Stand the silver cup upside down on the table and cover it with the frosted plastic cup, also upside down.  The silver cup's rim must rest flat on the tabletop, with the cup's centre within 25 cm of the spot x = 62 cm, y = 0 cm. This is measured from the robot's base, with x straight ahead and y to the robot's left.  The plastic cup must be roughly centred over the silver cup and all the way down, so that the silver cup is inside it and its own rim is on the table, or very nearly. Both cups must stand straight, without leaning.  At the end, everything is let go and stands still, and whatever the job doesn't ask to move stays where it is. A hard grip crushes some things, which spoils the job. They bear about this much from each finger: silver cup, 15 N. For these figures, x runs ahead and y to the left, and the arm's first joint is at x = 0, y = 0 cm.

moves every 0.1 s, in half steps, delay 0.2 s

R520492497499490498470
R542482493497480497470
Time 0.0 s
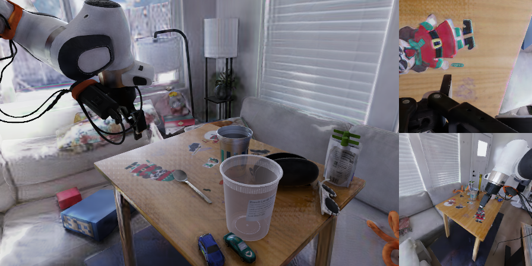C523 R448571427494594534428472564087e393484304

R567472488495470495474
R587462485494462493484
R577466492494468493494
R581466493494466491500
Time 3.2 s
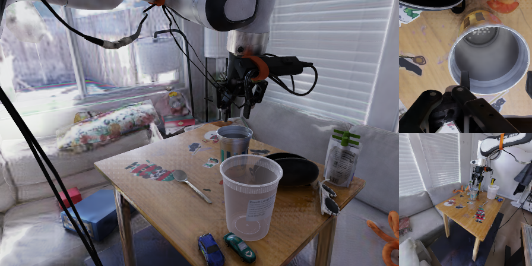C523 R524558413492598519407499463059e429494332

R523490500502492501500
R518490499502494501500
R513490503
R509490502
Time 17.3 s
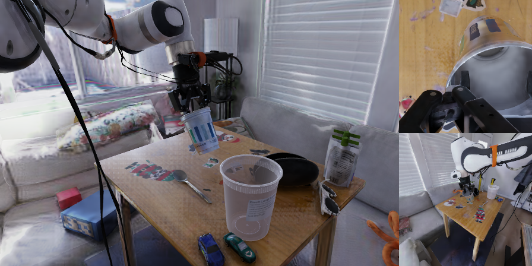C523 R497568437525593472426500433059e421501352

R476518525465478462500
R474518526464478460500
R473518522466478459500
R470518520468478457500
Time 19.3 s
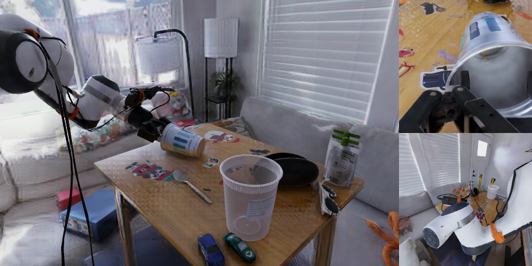C523 R479587450583537458455499411059e404514370

R508502500498496494500
R508502500498496494500
R508502500498496494500
R508502500498496494500
R506502500
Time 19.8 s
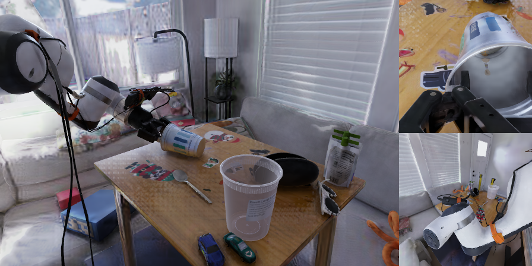C523 R480587450583536458455499411059e404514371

R502502501
hold
hold
hold
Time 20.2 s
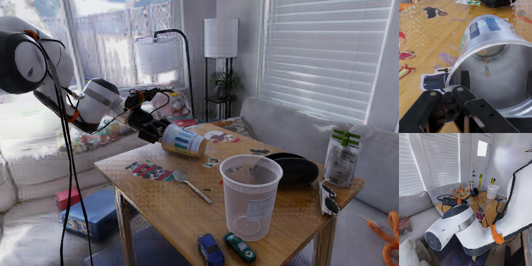C523 R480587449584534459456500410059e403514371

hold
hold
hold
hold
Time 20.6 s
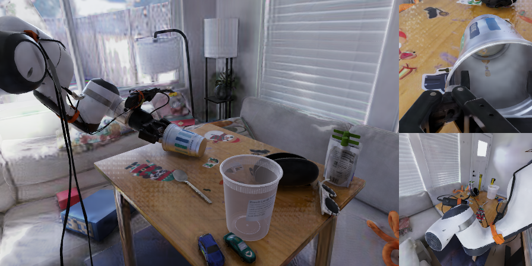C523 R480588450585534459457500410059e403514371

R500500500501500502491
R500500500501500502491
R499498498500502500494
R501494496
R501494498
R500500500500500500500
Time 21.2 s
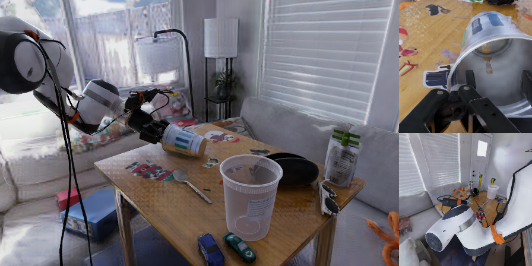C523 R480588450585535460457500410050e403513371

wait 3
R482494509503500505500
R465490517505500511500
R452474523510500522500
R445458527514500529500
R458438521517500539500
R473426515518498545500
R487420507520498551500
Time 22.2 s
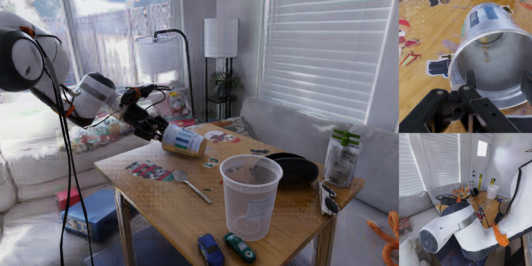C523 R473584454579548462456502410050e403510367

R497418503520496553500
R506430498520496553500
R510440497520494551500
R521460492520494551500
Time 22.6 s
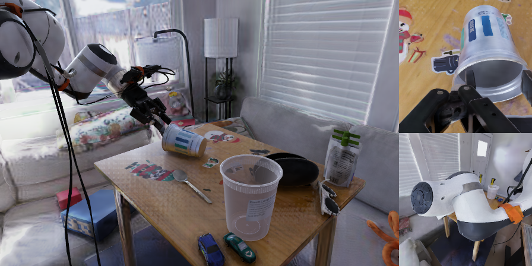C523 R472573454566568468455502411050e406504360

R530476488520494551500
R539488483522494550500
R544494480522494550500
R544496478521492548500
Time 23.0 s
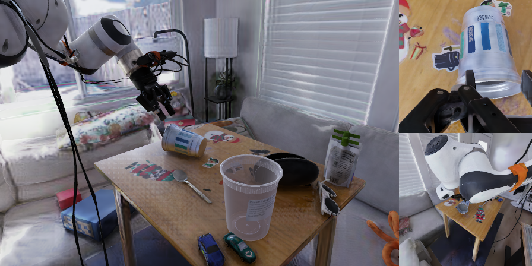C523 R478568451544587478454501411050e412499352

R543496476521492548500
R540496479523492548500
R540494479523492548500
R537496484525490547500
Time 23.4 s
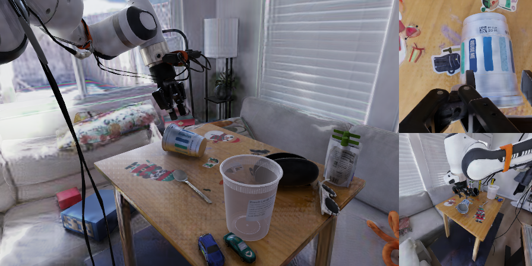C523 R486568447525596486453500412050e417497348

R536498488525490547500
R530508494525490547500
R523516500525492547500
R516528506523492548500
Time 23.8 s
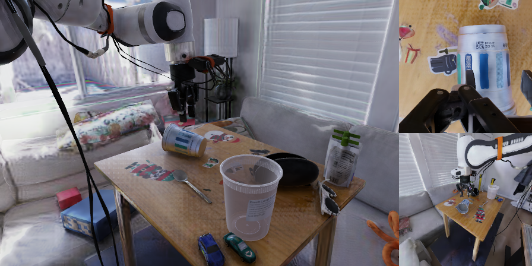C523 R492568442501600499453500412050e423497345

R511534510522490544500
R507528513517490535500
R504524514516490529500
R500516515513490527500
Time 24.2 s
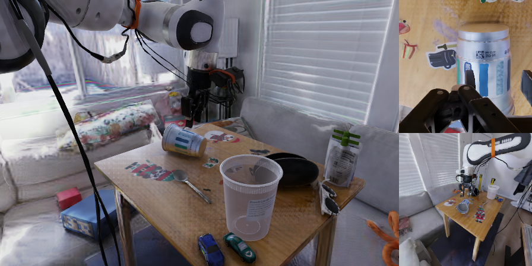C523 R495572441480598510452500412050e429499343

R500512515513490526500
R501510512512490524500
R505512511514490523500
R504512509514490523500
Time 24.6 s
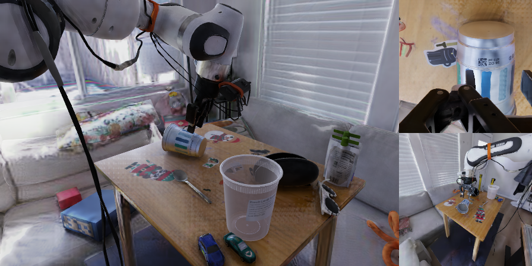C523 R496576441469594515452499412050e433502344

R504510509511490520500
R503504510510490514500
R499498513506490509500
R495494514506490507500
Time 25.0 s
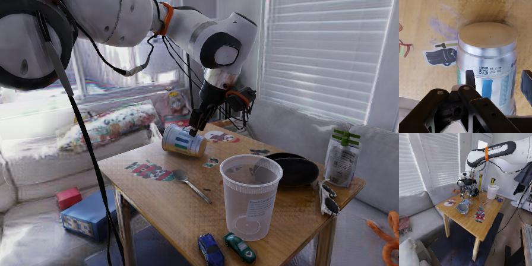C523 R497578440462590519453499412050e437504344

R495492514505490505500
R495492512505490505500
R500496508505492503500
R502500506503496503500
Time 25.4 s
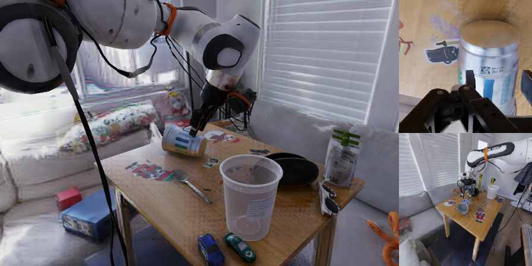C523 R496577441460589520455499411050e438505345

hold
hold
hold
hold
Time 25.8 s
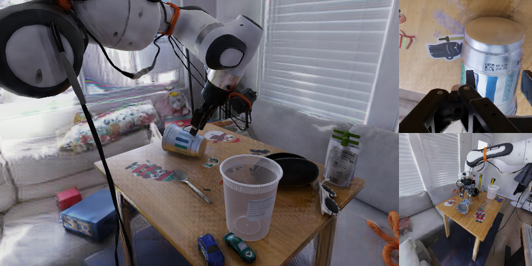C523 R497578442458589520456500410050e439506345

hold
hold
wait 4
R486508502500500500524
R475518507500500500524
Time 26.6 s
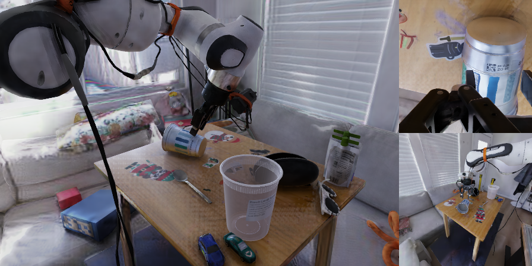C523 R496578442458589520457500410050e439506346

R466536511500500500520
R460550515499500498511
R470556512
R477554508
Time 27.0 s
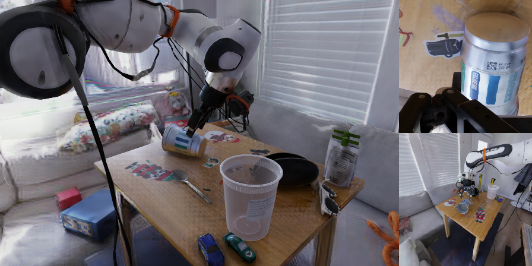C523 R493581444457588519457499410074e439506346

R488548501
R496542499
R499534498
R500530500
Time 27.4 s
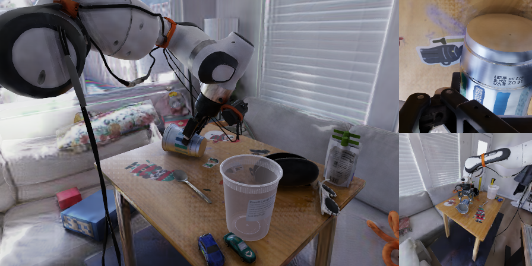C523 R490588445456588519457498410074e438506347

R500526500
R500526500
R499526498
R499526498
R499526498
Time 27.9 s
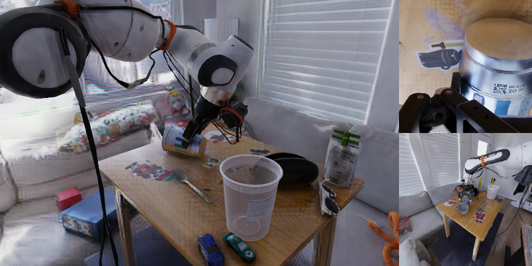C523 R490588445457588519457499410074e438506347

R499526498
R499508498
R499490498
R499474498
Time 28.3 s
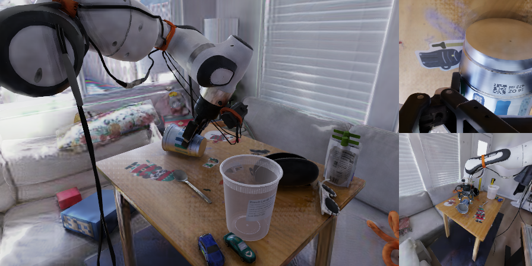C523 R490588445457588520457499410074e438506346

R499456498
R499458498
R498464499
R497476497
R497484497
R497488497
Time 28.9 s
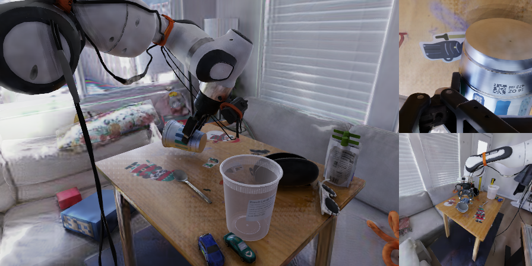C523 R491585445458588521457501410074e437505346

R497488497
R499488496
R499490498
R501494498
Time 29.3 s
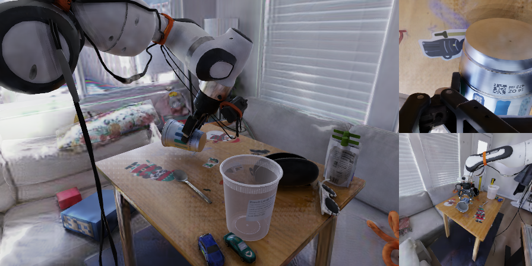C523 R490584445458588520458501409074e437505345

hold
hold
R501504498
hold
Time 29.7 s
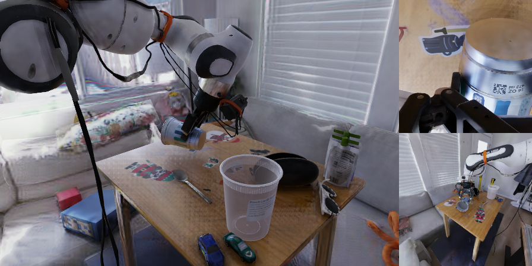C523 R490583445458588520457500410074e437504345

hold
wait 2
R501492502496500491500
R499482502491500482500
R497468505485500469500
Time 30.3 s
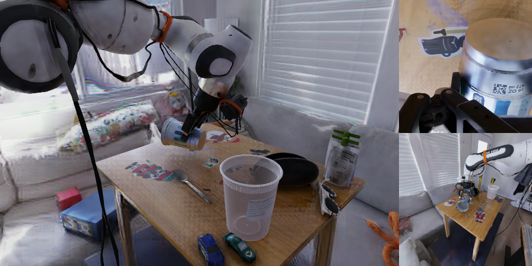C523 R490583444460590518457499410074e435504346

R496454509485500460500
R497448511484502455500
R496448509483502453500
R498460507483502453500
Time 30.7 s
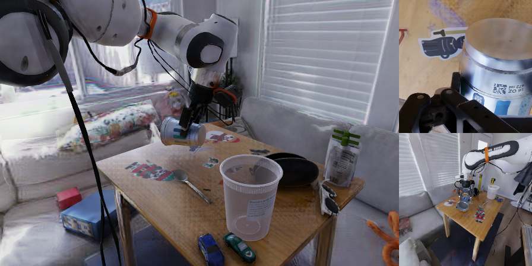C523 R490578445474596510458498409074e431502346

R499470504483502453500
R499486502481502453500
R499496502481500453500
R499502502481500453500
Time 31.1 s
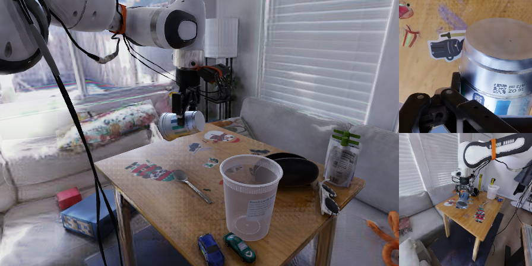C523 R489571446499600498457498410074e424499347

R499506502483500453500
R497506503484500455500
R496506501484498455500
R496504501482498455500
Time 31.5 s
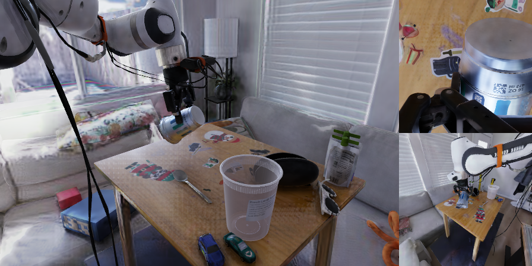C523 R489570447527595485456498410074e419498349

R496504501482498455500
R494504502480498456500
R494506502480500456500
R495512503478500456500
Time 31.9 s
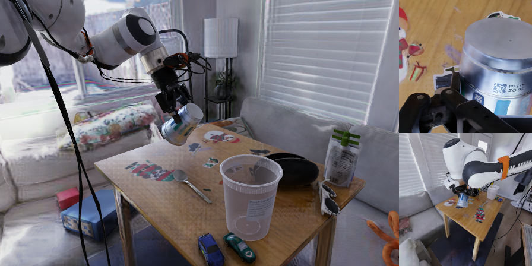C523 R489569447547586477456500410074e415498351

R497516505478500456500
R497520505478500456500
R500524506478500456500
R500526506478500454500
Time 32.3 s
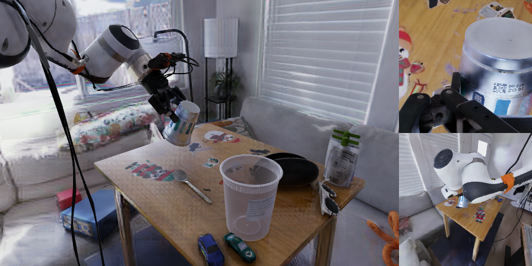C523 R488568447565569469456500410074e411500355

R498528507476500455500
R497532505479500458500
R497534505480500464500
R499536504485500475500
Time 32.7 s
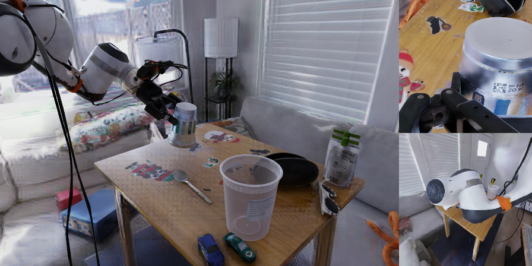C523 R488570448579548462456501410074e408504361

R501534504490500484500
R503530503493500489500
R502524501496500493500
R502524501
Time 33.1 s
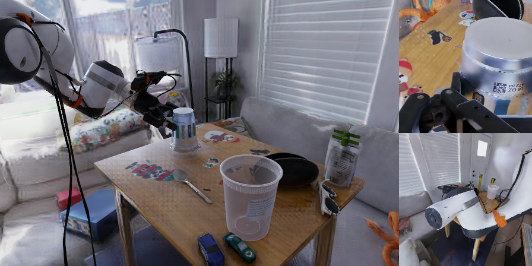C523 R487574448584535459456500410074e406508366

R501526502
R499526502
R499522502
R499520502
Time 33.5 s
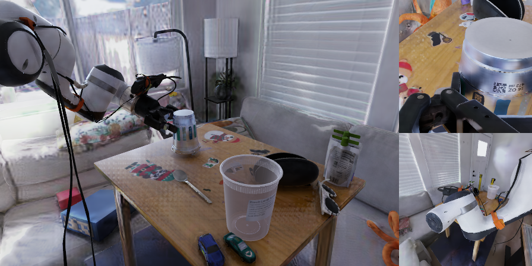C523 R488576448585534459456501410074e406509367

R499518502
R499516502
R499514502
R501510502
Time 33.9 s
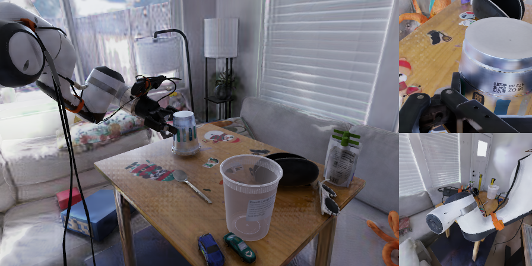C523 R487577448585534459456500410074e406510367

R501506502
hold
hold
hold
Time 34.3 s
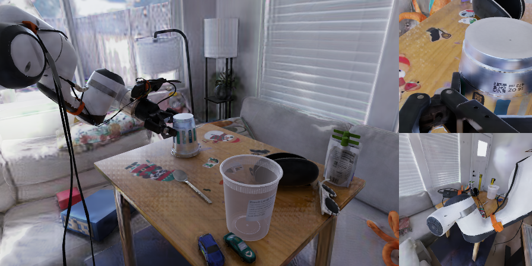C523 R487578448585533459456500410074e406511368

hold
R501498502501500502515
R501498502501500502515
R501498502501500502512
hold
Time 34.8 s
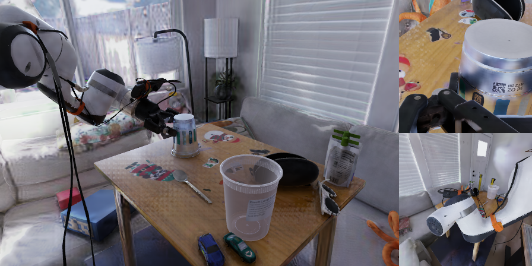C523 R487578448585533459456500410088e406511368

R484490508502500506500
R469478515504498509500
R456458520509498518500
R445440519512498528500
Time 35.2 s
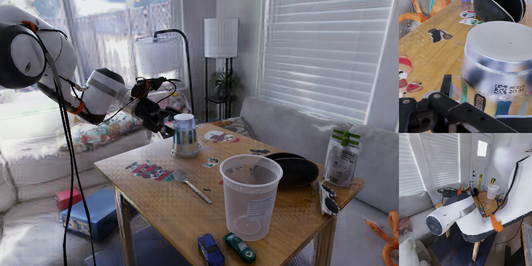C523 R487577449585534460457501410089e405510367

R453422508517498539500
R462408498519498547500
R485416467522498550500
R505430443524496550500
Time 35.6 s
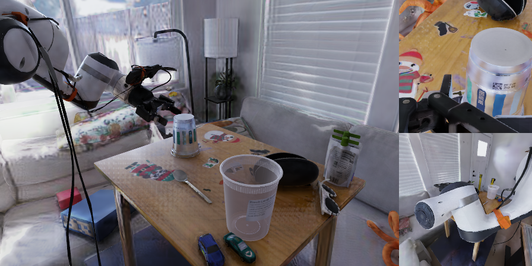C523 R480565453578551464456503410089e405505361

R520456420520496544500
R526478402519494539500
R519492393516494535500
R505504416511494526500
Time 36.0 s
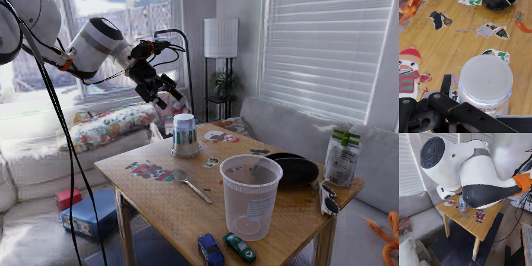C523 R484556446568567470455505411089e407497351

R502504415511494524500
R502504415511492524500
R510502404513492527500
R510500419510494522500
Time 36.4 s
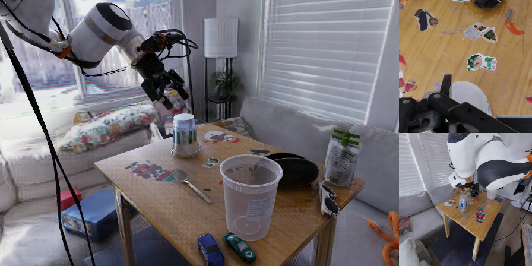C523 R488555435560576475455506411089e408491339

R510496414512494524500
R508496413512494524500
R512496406515494527500
R506498422512494522500
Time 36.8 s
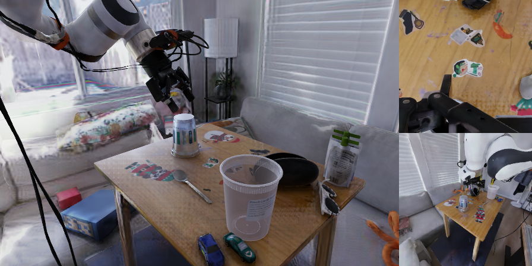C523 R492553424552583480454507411089e408487328

R508498419514494521500
R508502419514494523500
R512502412517494525500
R508502428513494519500
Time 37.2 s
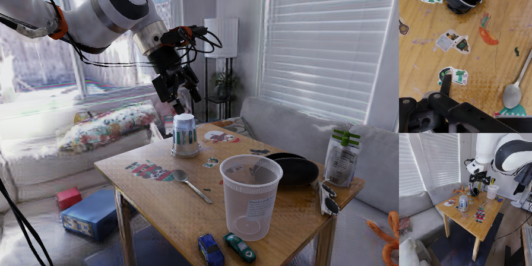C523 R497552411542590486453508412089e406485318

R507504426515494519500
R504508422516492521500
R508512415517492525500
R504510431513494519500
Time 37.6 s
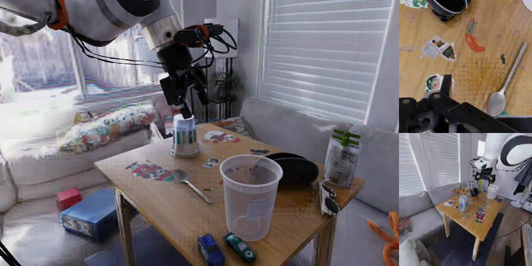C523 R501551400533594492452509413089e405484310

R506510428515494519500
R506512428515494519500
R510516419518494520500
R505514434515494517500
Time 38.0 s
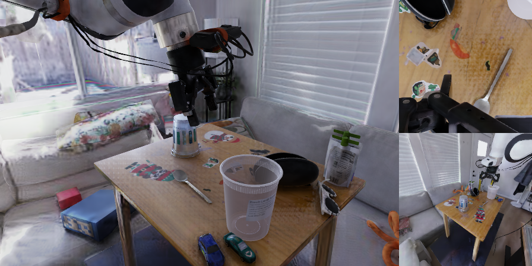C523 R504552390525597497451510413089e404484304

R505512432517494516500
R505512432517494518500
R509512423518496520500
R506510438515496517500
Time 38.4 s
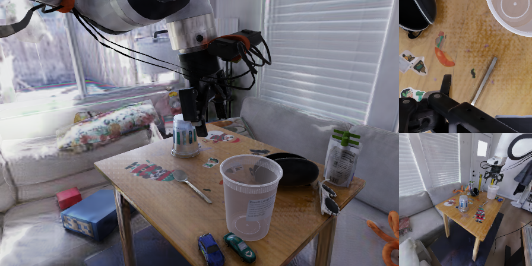C523 R508553378517598503450512414089e404484300

R505510434515496519500
R502510431516494521500
R506510420516494523500
R502506435513494519500
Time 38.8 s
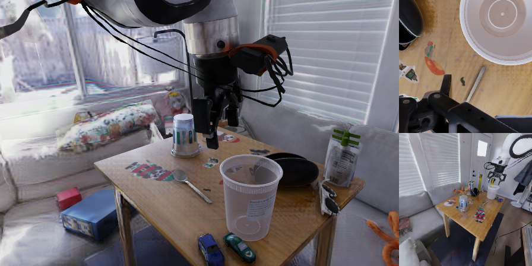C523 R513554368510599510448514416089e404485297

R504502437513494517500
R504498445513494517500
R505498447513494517500
R508498452512496515500
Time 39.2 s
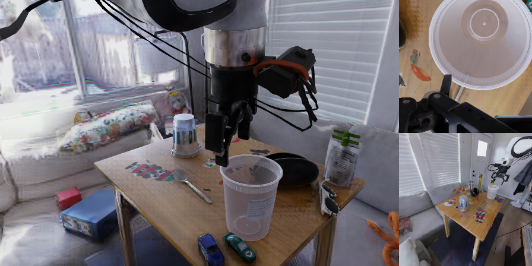C523 R515556356502599517447515417089e405485294

R507500465510496514500
R505500474507496513500
R503502481505494511500
R504502482504494509500
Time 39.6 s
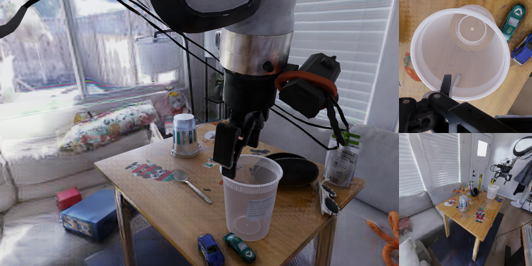C523 R517556349497597522445517418089e406485294

R502500485504494509500
R502500485504494509500
R502500485504494509500
R502500485504494507500
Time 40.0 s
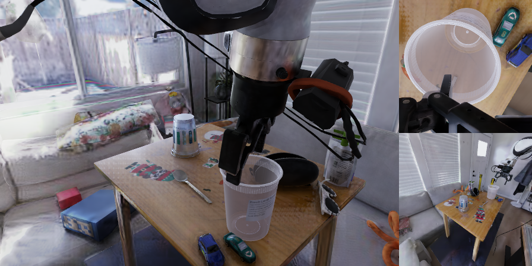C523 R518556346494597524445517418089e407485295

R499500490504496507500
R497498497503496505500
R496498501503494505500
R494496502501494504500
